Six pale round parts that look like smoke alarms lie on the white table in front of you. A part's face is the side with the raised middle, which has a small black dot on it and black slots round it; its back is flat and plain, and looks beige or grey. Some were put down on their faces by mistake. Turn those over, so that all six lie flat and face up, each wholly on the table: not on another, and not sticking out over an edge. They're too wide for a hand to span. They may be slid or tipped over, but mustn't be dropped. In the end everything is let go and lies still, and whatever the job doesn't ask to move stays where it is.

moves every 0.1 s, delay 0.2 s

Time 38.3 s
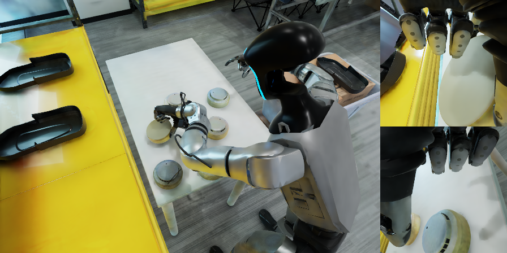C552 R549646433436555446558489419082e608621391 L479659375458582462439505579082e505619322

L501483507516493482490
L502484507517493482490
L501484507517493483490
L501484507517493483490
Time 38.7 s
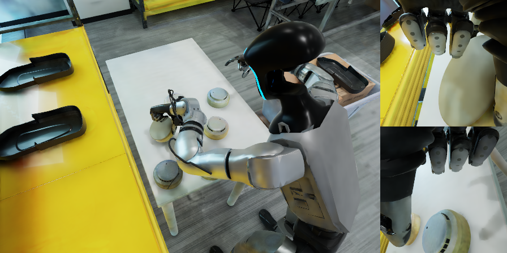C552 R549646433436555446558489419082e608621391 L481658376482594472434510575082e504618319

L501484508517493483490
L501484507517493482490
L502484507516493482490
L502484507516493483490
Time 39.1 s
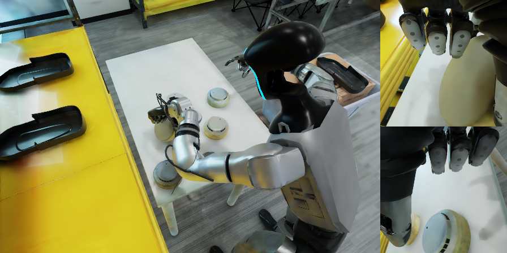C552 R549646433436555446558489419082e608621391 L483657376508599486431516571082e503620315

L502484507516493483490
L501485507516493483490
L501485507517493483490
L502486507517492483490
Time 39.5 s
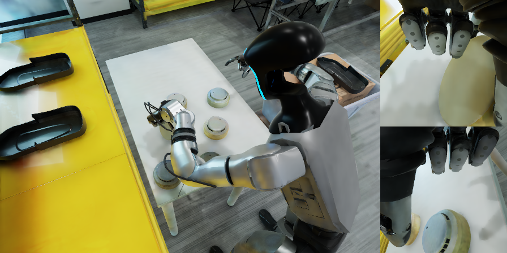C552 R549646433436555446558489419082e608621391 L485656376531595501430522568082e504622312

L502487507516492483490
L503487508516493483490
L502488508516493483490
L502490506515493482490
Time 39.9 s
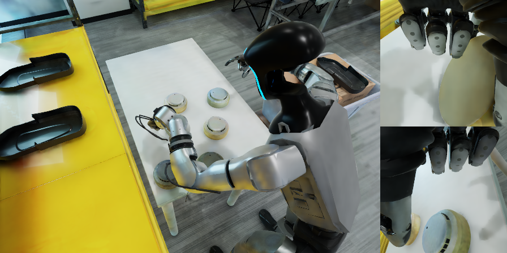C552 R549646433436555446558489419082e608621391 L487655377551584519430528565082e505625310

L502490506515493482490
L502490506515493483490
L502490506515493483490
L501491506515493482490
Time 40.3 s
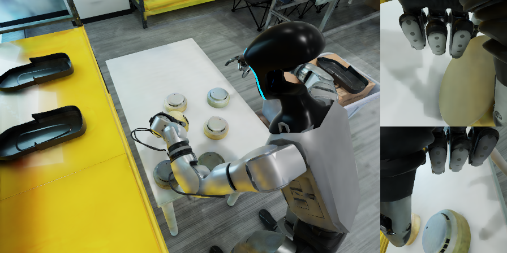C552 R549646433436555446558489419082e608621391 L490655378567566535432536564082e508629308

L500492506515493482490
L500494505515493482490
L500495505515493482490
L500497505515493482490
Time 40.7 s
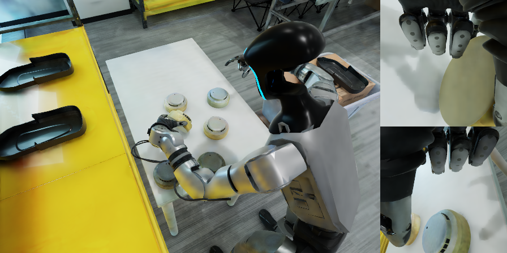C552 R549646433436555446558489419082e608621391 L491655378576543549435542564082e511632307

L499498504514493483490
L498497503510495489490
L496497503506498495490
L496498503504500499490
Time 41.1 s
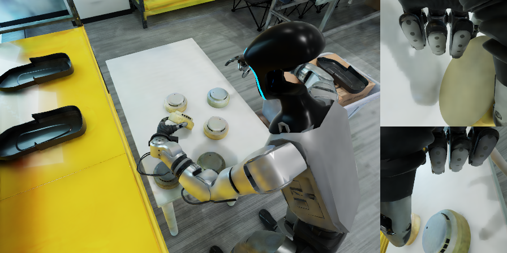C552 R549646433436555446558489419082e608621391 L492658378578519560440547564082e514635307

L497500503503500500490
L498499504504500501490
L498498505
L498497504
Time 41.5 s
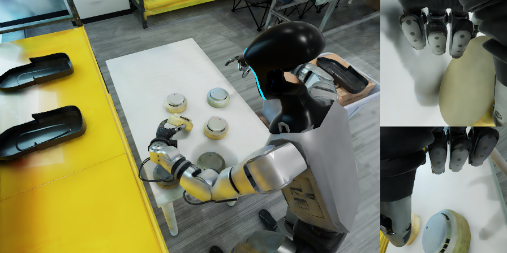C552 R549646433436555446558489419082e608621391 L491659378578516561440546565082e515635308

L498497503
L499496503
L499496503
L499496503
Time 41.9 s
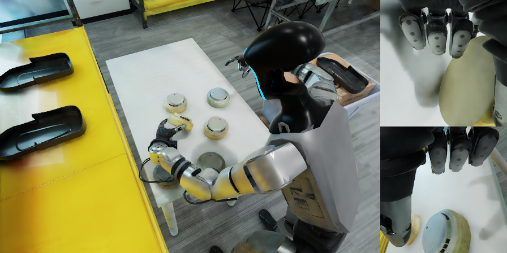C552 R549646433436555446558489419082e608621391 L491659378578515561440545566082e515635308

L499497503
L499497502
L499497501
L500497501
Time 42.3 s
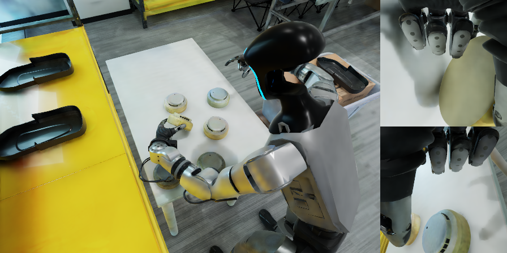C552 R549646433436555446558489419082e608621391 L490659378577515561439546565082e515635308

L500497501
L499498501
hold
hold
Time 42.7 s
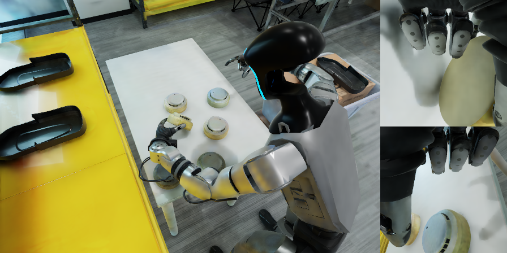C552 R549646433436555446558489419082e608621391 L490659379578515561439545565082e515635308

hold
hold
L500501499499500500514
hold
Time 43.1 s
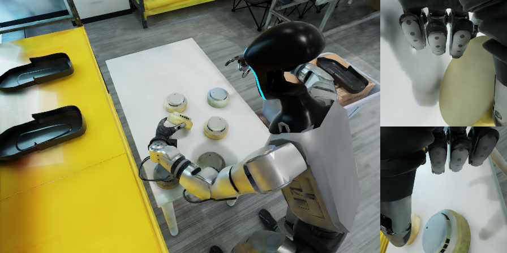C552 R549646433436555446558489419082e608621391 L490659379578515561439545566082e514635309

hold
hold
hold
hold
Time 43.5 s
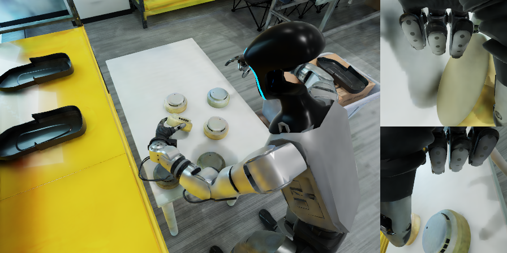C552 R549646433436555446558489419082e608621391 L490659379578516561439545565082e514635309

hold
hold
L497503497495503505500
L494506495491507510500
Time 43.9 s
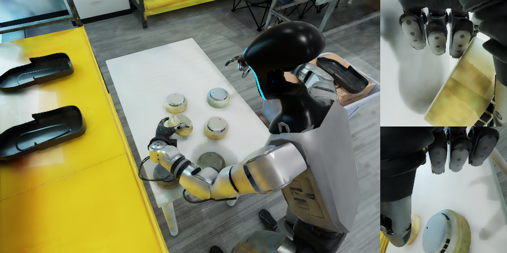C552 R549646433436555446558489419082e608621391 L490659379578516561439545566082e514634309

L491508492488510514500
L491509492487510515500
L490508490486510515500
L489506490486510514500
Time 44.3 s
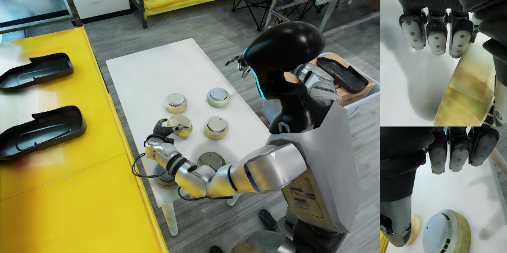C552 R549646433436555446558489419082e608621391 L488660377579534551439544566082e511631309

L486503487491506509500
L484501484495503504500
L482489483499500501500
L481478484500498500500
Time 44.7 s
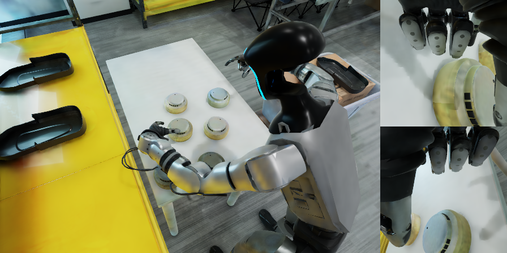C552 R549646433436555446558489419082e608621391 L484661373578549539440544566082e507627309

L484459487501497499500
L487446490502496498500
L490439491502495498500
L491437492502494498500
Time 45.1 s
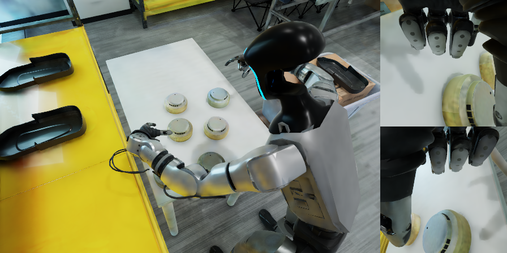C552 R549646433436555446558489419082e608621391 L478651367577551539438545564082e503624306

L495457496502495499500
L498479499502497498500
L500494501
L499496500
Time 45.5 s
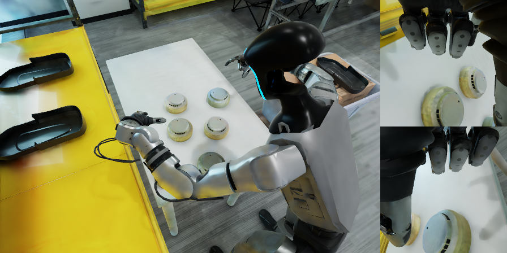C552 R549646433436555446558489419082e608621391 L475636365575551543435544562082e501619303

L498497500
L498497500
L499498500
hold
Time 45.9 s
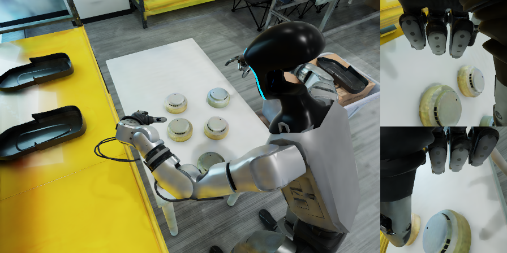C552 R549646433436555446558489419082e608621391 L475635365575549544435545562082e501619303

hold
hold
hold
hold
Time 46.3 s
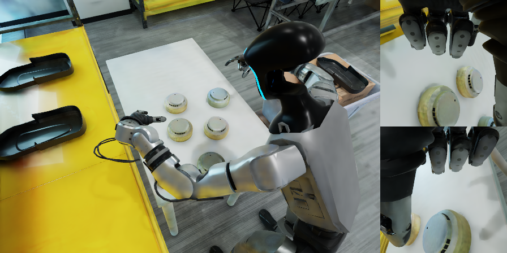C552 R549646433436555446558489419082e608621391 L475635365575549544435545562082e501619303

hold
hold
hold
hold
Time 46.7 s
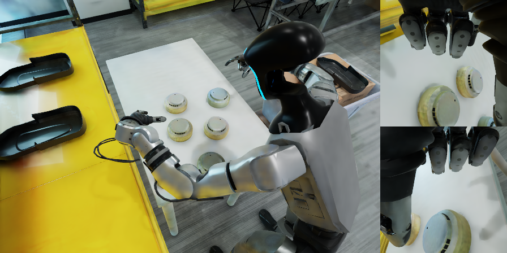C552 R549646433436555446558489419082e608621391 L475635365575549544435545562082e501619303

hold
hold
hold
hold
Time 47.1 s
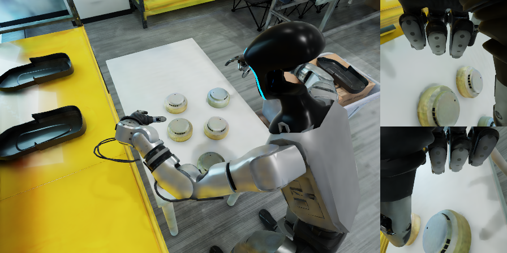C552 R549646433436555446558489419082e608621391 L475635365575549544435545562082e501619303

hold
hold
hold
hold
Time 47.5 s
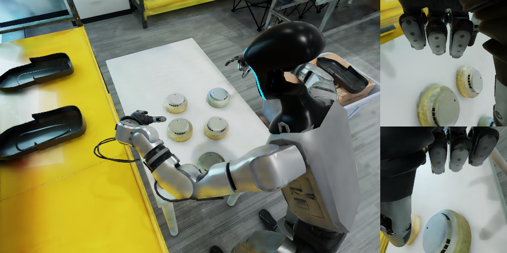C552 R549646433436555446558489419082e608621391 L475635365575549544435545562082e501619303

done
